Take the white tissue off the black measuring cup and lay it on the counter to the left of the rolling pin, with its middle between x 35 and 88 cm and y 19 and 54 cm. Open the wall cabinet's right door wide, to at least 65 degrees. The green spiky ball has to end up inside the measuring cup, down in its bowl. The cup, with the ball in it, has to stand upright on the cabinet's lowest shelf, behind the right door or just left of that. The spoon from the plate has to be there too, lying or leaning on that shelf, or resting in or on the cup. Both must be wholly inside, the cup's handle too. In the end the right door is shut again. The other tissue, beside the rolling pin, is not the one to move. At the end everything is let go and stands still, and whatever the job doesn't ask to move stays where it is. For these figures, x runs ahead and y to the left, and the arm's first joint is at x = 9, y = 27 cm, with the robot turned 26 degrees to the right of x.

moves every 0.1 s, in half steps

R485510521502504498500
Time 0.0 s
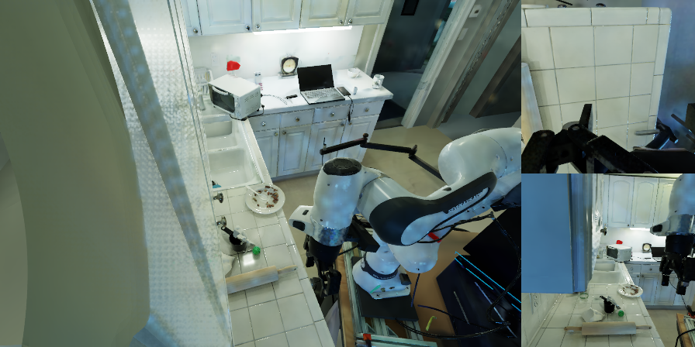C544 R537667321496597477523478405084e655605370

R468520542502508498500
R442534578507516497500
R422546604509520496500
R411554620509522494500
R404558625510522492500
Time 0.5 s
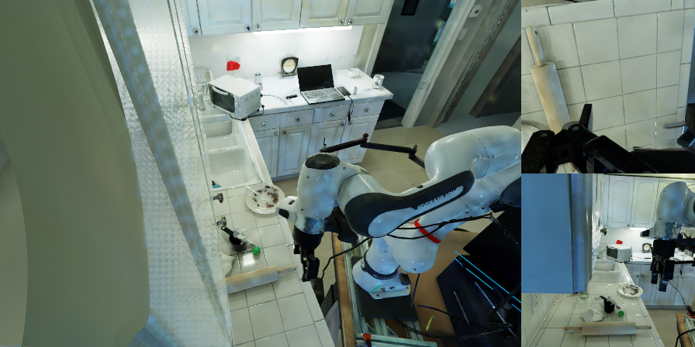C544 R529672333495598480513481403084e651602367

R401558626510522492500
R399554626512522492500
R397552625512522492500
R397550625512520492500
R397552625512522492500
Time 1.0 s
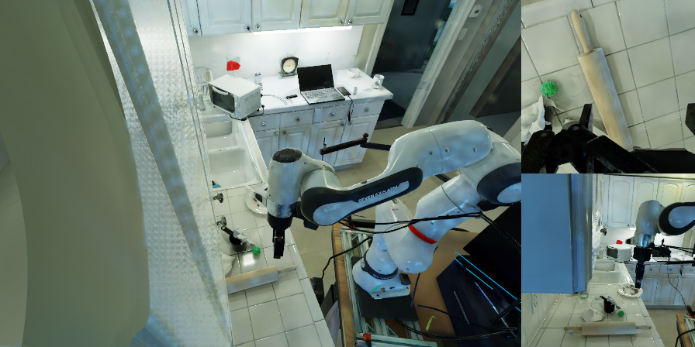C544 R513683356496599486496486401084e634597365

R396556625512522492500
R396560625512522492500
R396564623512524492500
R396566623511526494500
R398570621511528494500
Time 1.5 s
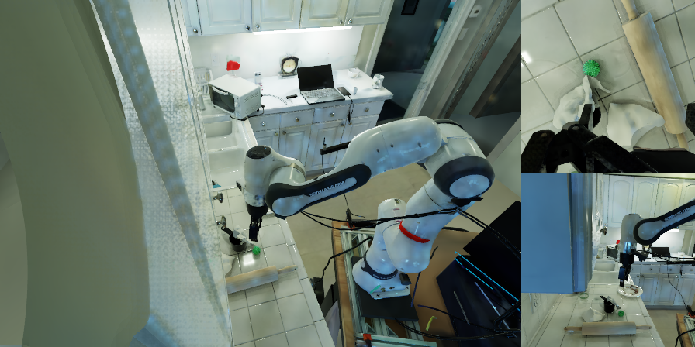C544 R496696381498600493481493402084e611595367

R404568614511526494500
R409564607511524494500
R424550586509520496500
R436536568509516496500
R456518544507510497500
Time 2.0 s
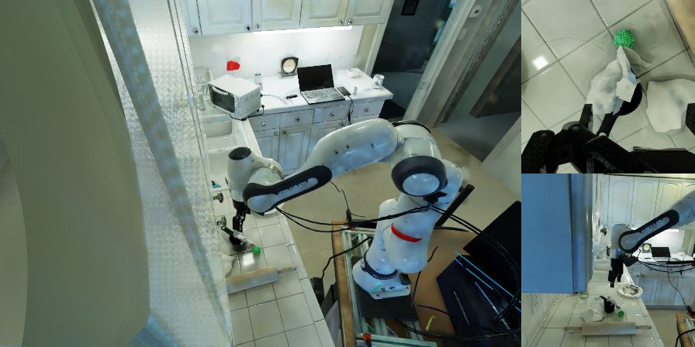C544 R484707396500600498469498405084e593598370

R470504526504506499500
R480496516504504499500
R489494514
R491494512
R493496513
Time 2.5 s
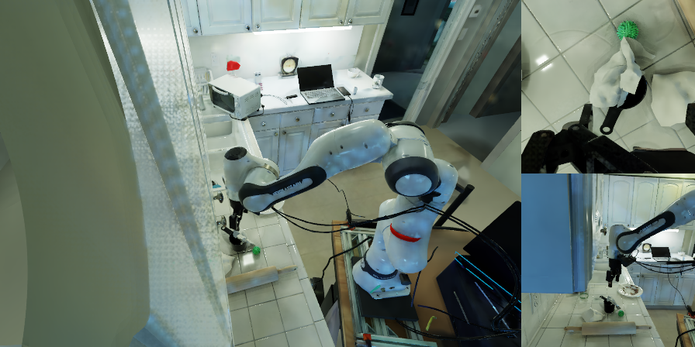C544 R481707398500600499468499405084e590599371

R494498511
R496500507
hold
hold
hold
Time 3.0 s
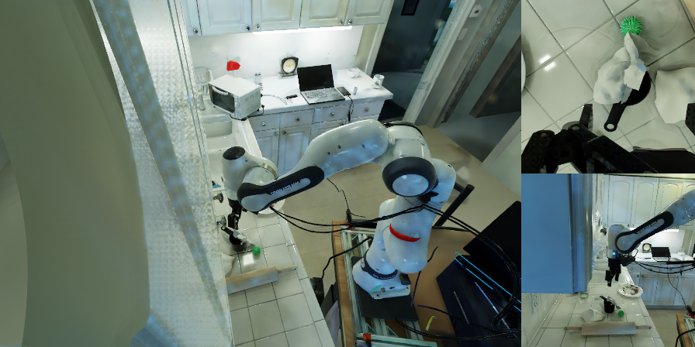C544 R480708399500600500467500406084e589599371

R502498498
hold
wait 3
R516522493
R530544486500496502500
R543568481500492502500
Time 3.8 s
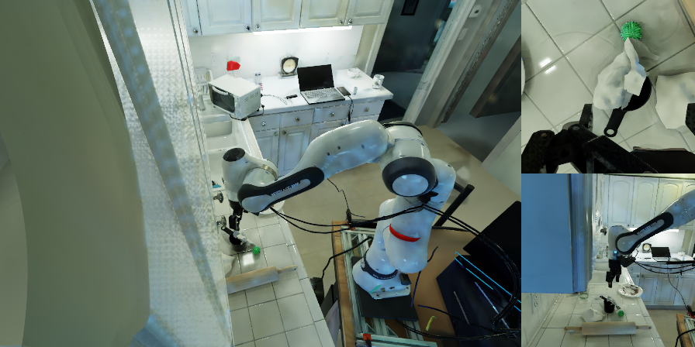C544 R481709399502600500467500406084e589599371

R550582478499490504500
R549580480499488504500
R538582486501490504500
R524582491501490506500
R513586495501492506500
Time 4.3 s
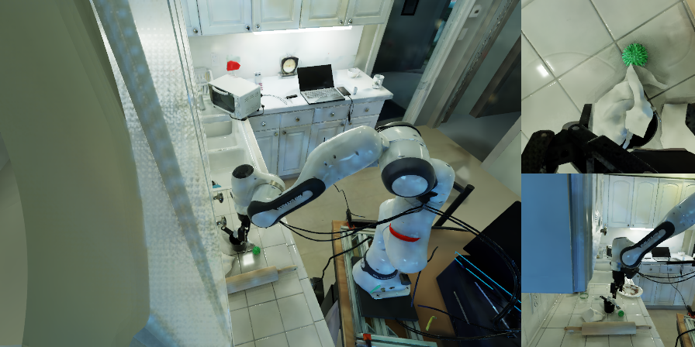C544 R489725395502600500470501405084e588600371

R507584497499492506500
R502566498499494504500
R500556498499494504500
R498548498499496506500
R498542498499496506500
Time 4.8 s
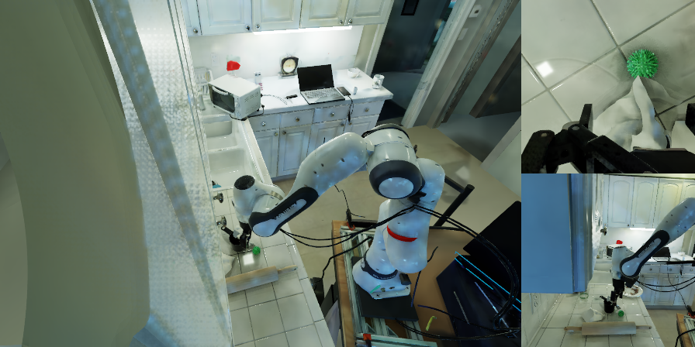C544 R490736396503600501470501404084e582602372

R498538498499496506500
R498530498499496506500
R498526498499496506500
R501524496497496505500
R501524496497496505500
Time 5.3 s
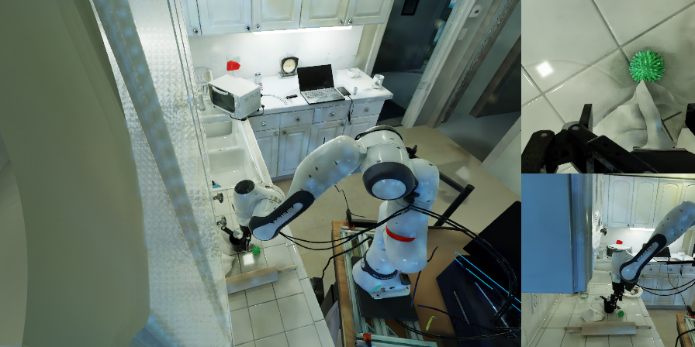C544 R489741396503600501471502404084e579604373

R501524496497496505500
R501524496497496505500
R501520496497496505500
R501514496497496505500
R499508496496496507500
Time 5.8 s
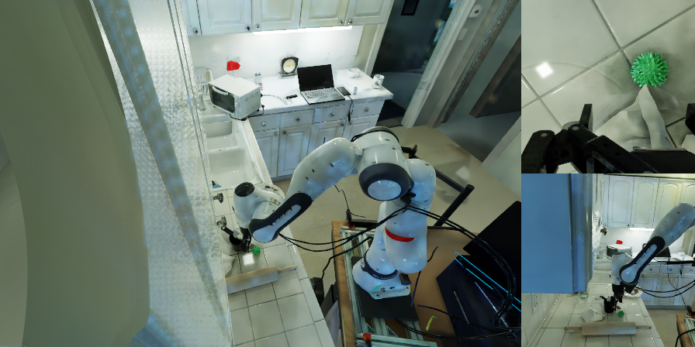C544 R490744396503600501471502404084e577605373

R499504496496496507500
R501504496497496505500
R501504496497496505500
R502504498499498506460
R502502498499498504460
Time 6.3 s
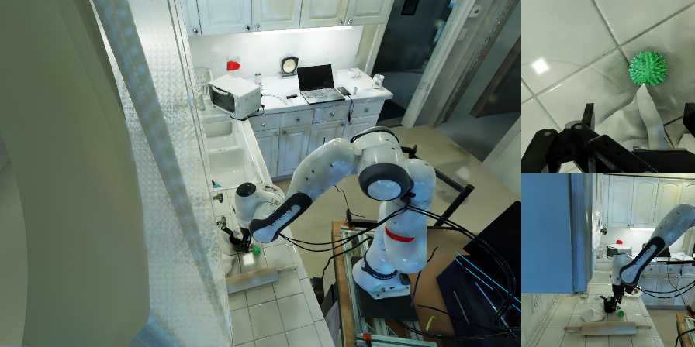C544 R489745395500600500472500404076e577605373

R504500499500500502460
R504496501500500500460
R502494500500500500460
R502494500500500500460
R502494500500500500460
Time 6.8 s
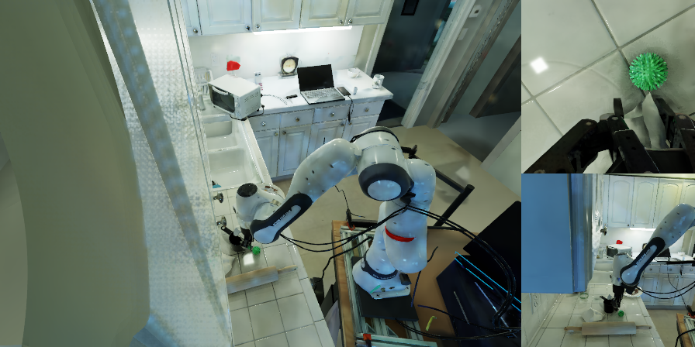C544 R489745395500600500473500404027e577605373

R502494500500500500469
R502496500500500500478
R502498500500500500488
R504500501500500500493
R502500500500500498493
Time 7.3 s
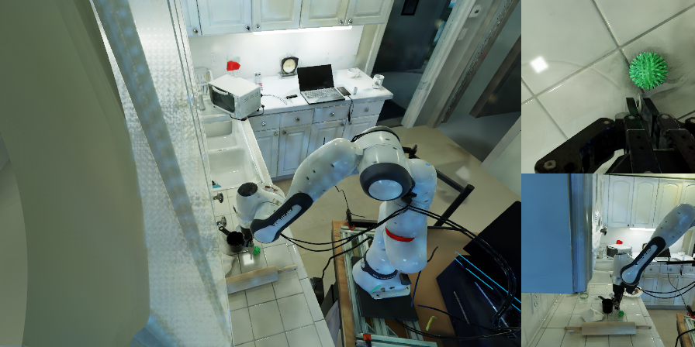C544 R489744395500600500472500404008e577604373

R502500500500500500493
hold
hold
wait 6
R497472497
R495442495
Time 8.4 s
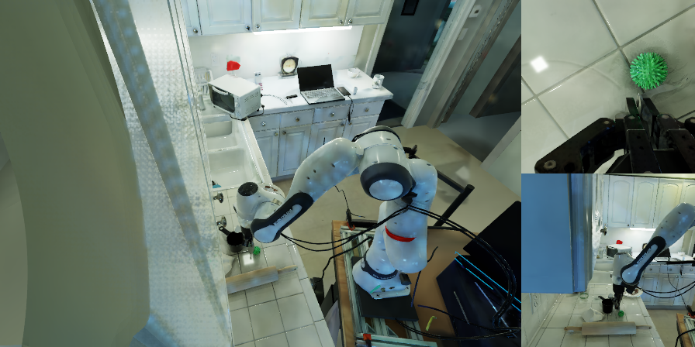C544 R489743395499600500472500404008e579604373

R493406492
R491380492
R495366487
R497362483
R524386454
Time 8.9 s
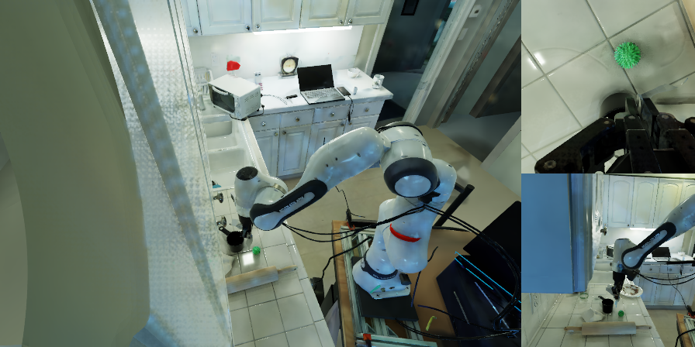C544 R488722392498600498474498403008e591599370

R547410426503504495493
R571450397505504495493
R591480380505504495493
R605500373507504497493
R611506374507506497493
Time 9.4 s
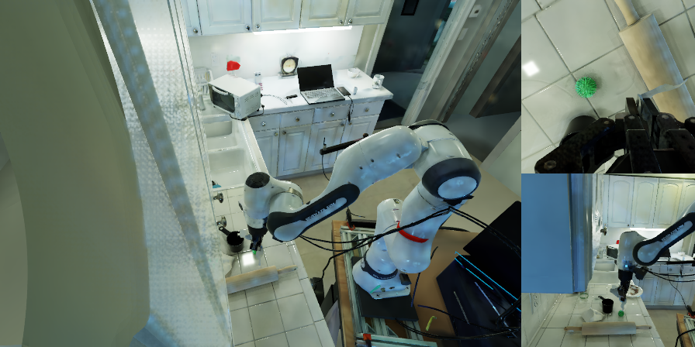C544 R500714371500600497475497403008e607595366

R608506378506506499493
R604502379506506501493
R600502376505508503493
R596502375505508505493
R594504375503508505493
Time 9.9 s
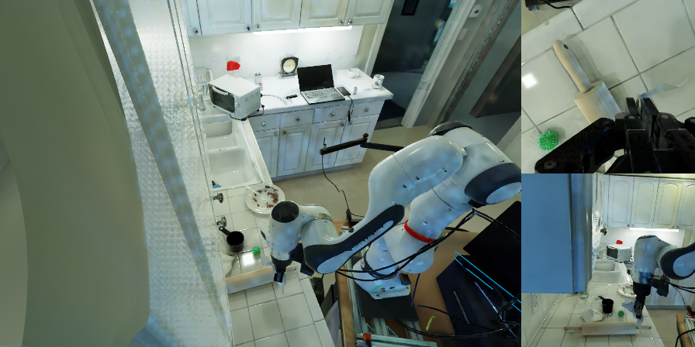C544 R520716346502600499476499403008e623595363

R594506375503508505493
R586528383503508505493
R581552390503508505493
R555594426503508505493
R530628455502508502493
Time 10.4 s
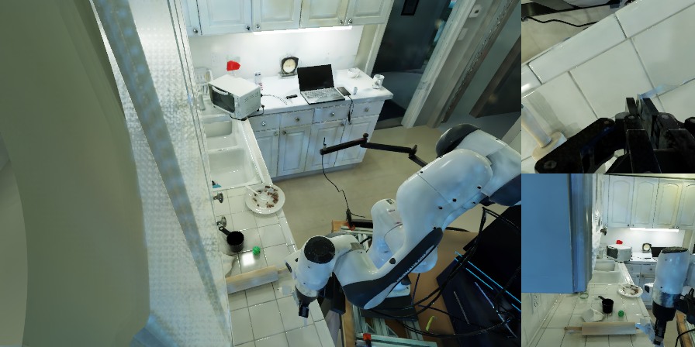C544 R536724325499600500476499403008e630596362

R510636482502508500493
R498634489500508498493
R492610488501506496493
R488586489501506496493
R486556489
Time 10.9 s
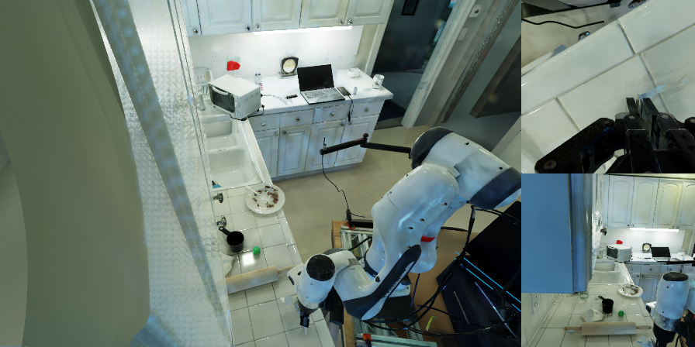C544 R538743325499600500474499403008e614595358

R484532488
R483514486
R483506486
R483504486
R484504488
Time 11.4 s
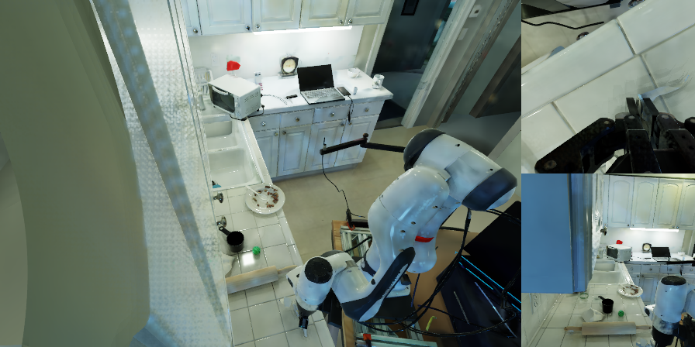C544 R538745324500600500474500404008e610595357

R488506491
R491506494
R495506497
hold
hold
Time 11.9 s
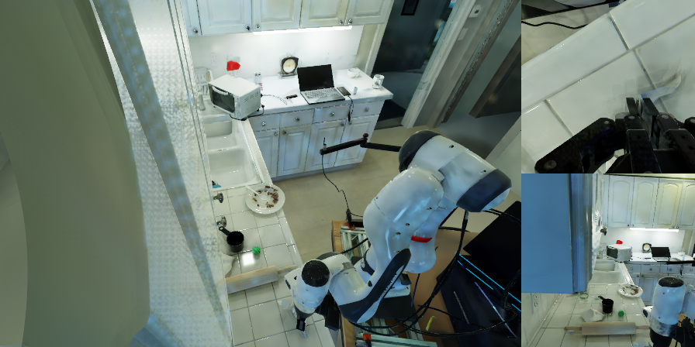C544 R536746323500600500472500404008e607595356

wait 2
R502496500
R502496500
R502496502
R502496502
R502496502
R502496502
R502496502
R502496502
R503498503
R503500503
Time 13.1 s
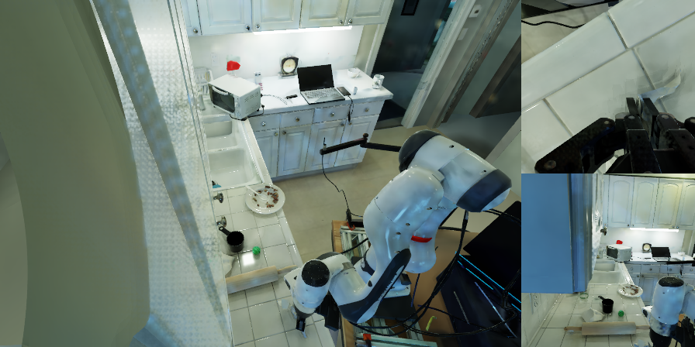C544 R536746323500600500472500404008e607595356

R505500503
R506500501
R504500501
R502500500500500500540
R502500498500500500540
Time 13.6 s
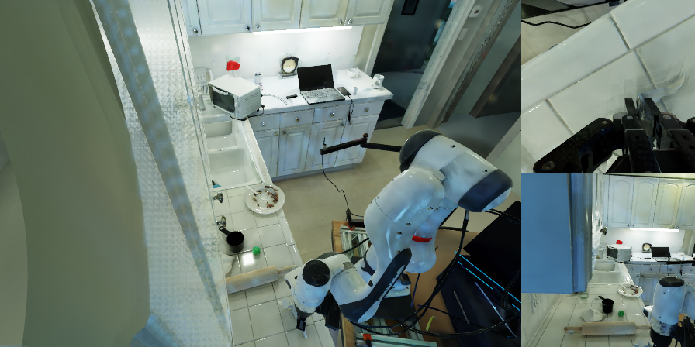C544 R536746324500600500472500404016e608595356

R502500498500500500540
R500500498500500500535
R500500498500500500526
R500500498500500500517
R500500498500500500508
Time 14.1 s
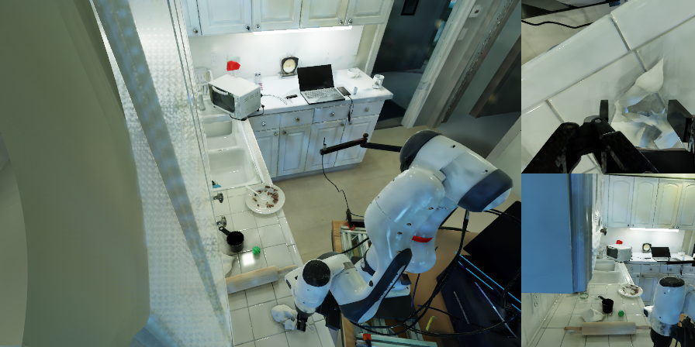C544 R537746324500600500472500404056e608595356

hold
hold
hold
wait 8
R500472500
R500444500
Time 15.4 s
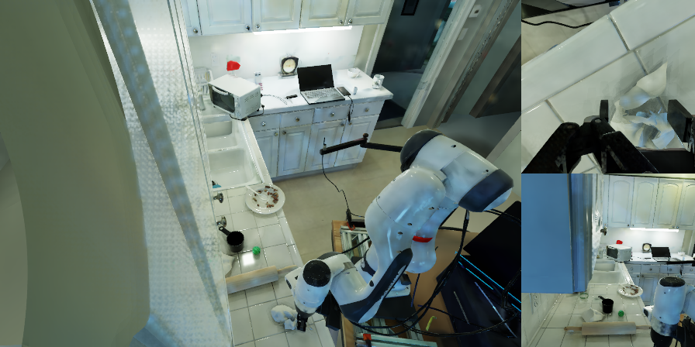C544 R537746323500600500472500404056e608595356

R500398500
R498362500
R479362532498500502500
R464378564496500501500
R446424601496504499500
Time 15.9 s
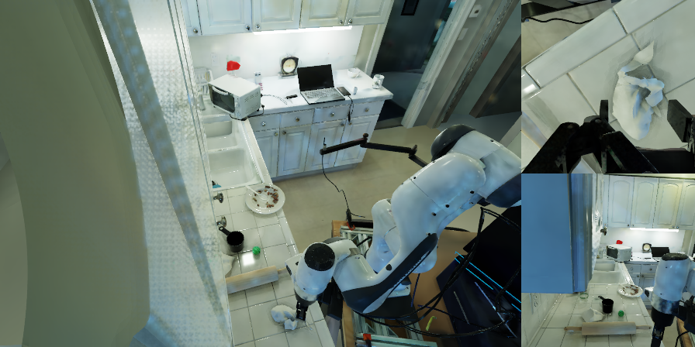C544 R533725328498600501469501405056e628596361

R430466626497504497500
R421496641497504495500
R416510644497504493500
R411514640497504493500
R405516639499504494500
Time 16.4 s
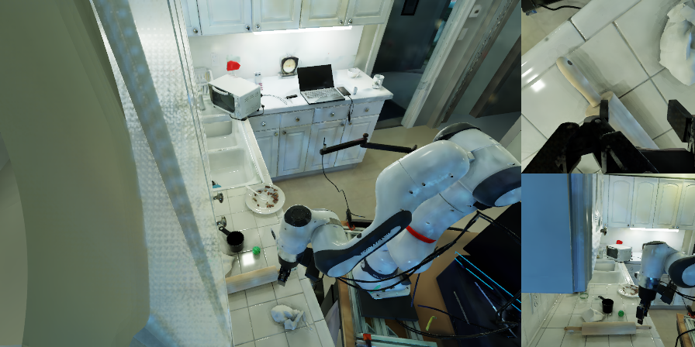C544 R521721353498600500462499407056e625595362

R399518638499504494500
R397522639499504496500
R396524641499504496500
R395526645499504496500
R404542631499502496500
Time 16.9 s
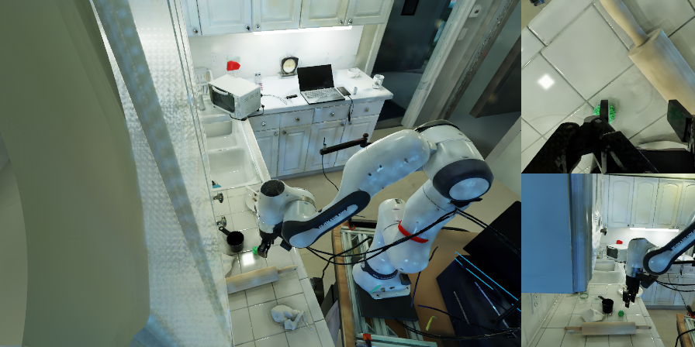C544 R506721378498600500456499410056e609595365

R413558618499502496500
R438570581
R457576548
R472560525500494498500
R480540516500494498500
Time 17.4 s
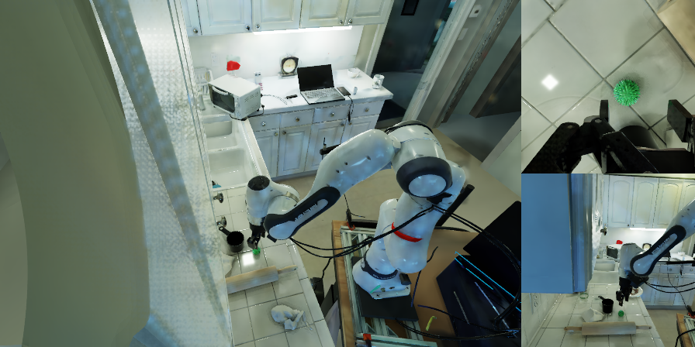C544 R499730388500600500453500412056e595597369

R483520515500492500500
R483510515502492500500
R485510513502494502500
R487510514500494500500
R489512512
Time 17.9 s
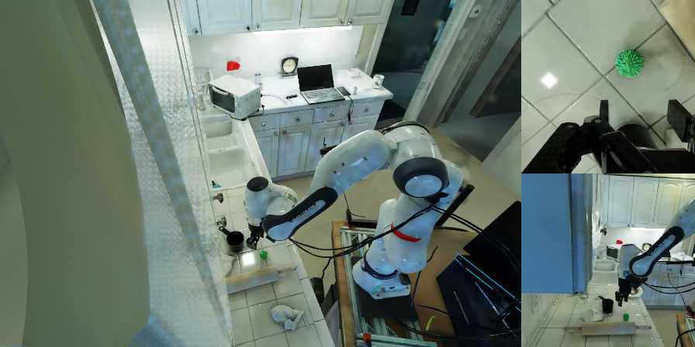C544 R498731389500600500455500411056e593598370

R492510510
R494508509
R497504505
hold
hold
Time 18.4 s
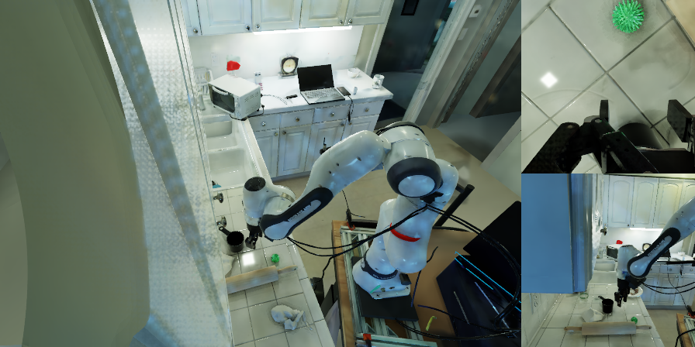C544 R496733390501600500456500410056e591598370

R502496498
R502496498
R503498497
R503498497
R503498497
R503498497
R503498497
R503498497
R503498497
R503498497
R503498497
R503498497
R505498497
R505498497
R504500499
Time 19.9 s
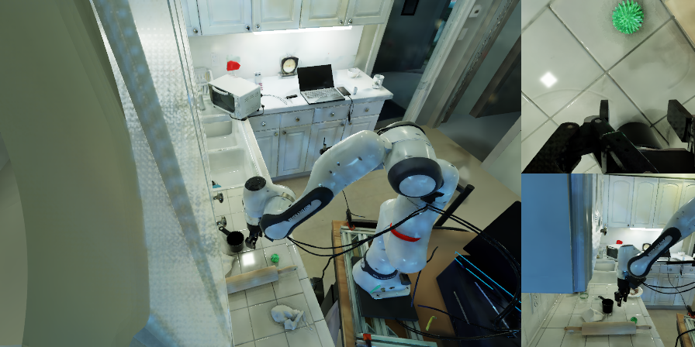C544 R497732390500600500455500410056e591598370

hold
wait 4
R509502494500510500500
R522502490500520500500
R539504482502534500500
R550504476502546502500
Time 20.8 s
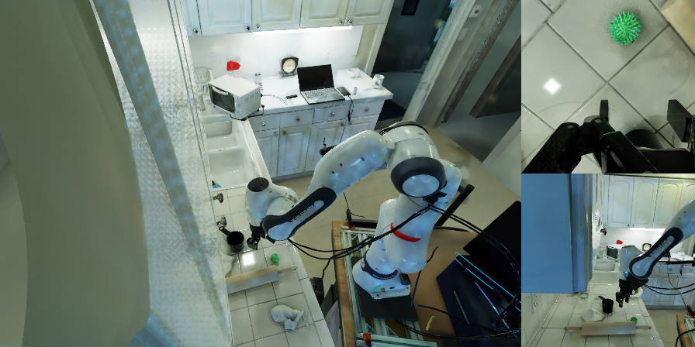C544 R499733389501600499449500414056e592598370

R559504472502552502500
R564504469502554502500
R566502469502556500500
R564502469502558500500
R557514473502552502500
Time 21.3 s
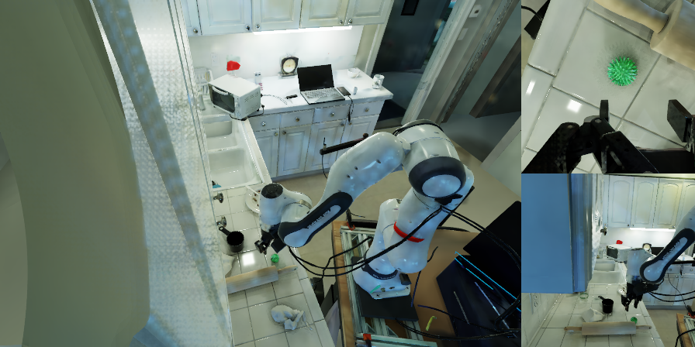C544 R511735384501600499422500437056e601596368

R550528478502546502500
R532544484502530502500
R516552491502518500500
R505542497502510500500
R496544499500508500500
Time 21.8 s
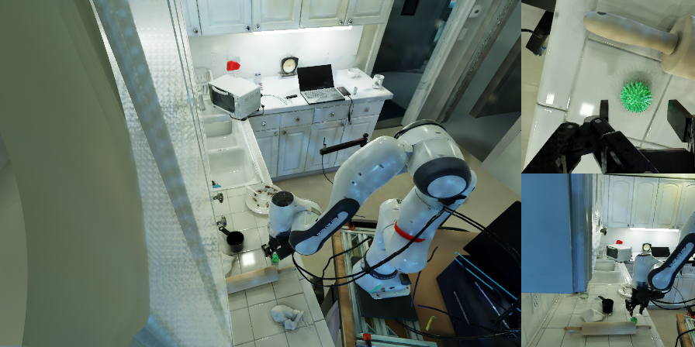C544 R518741381499600500414499449056e602596367

R492544500500506498500
R490544500
R490542500
R490538500
R490534500
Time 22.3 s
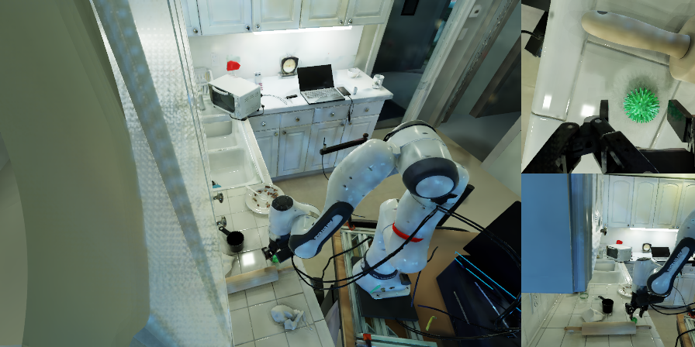C544 R518746382500600500414500449056e597597368

R488532499
R488530499
R488530499
R488524499
R488520499
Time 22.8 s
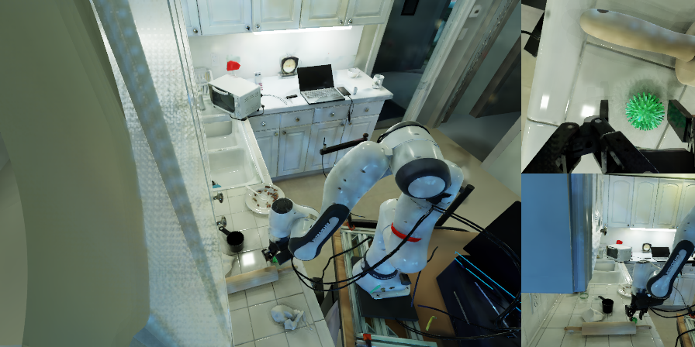C544 R518750382500600500414500449056e593598369

R488514499
R486512499
R486510499
R486510499
R488510497500502500460
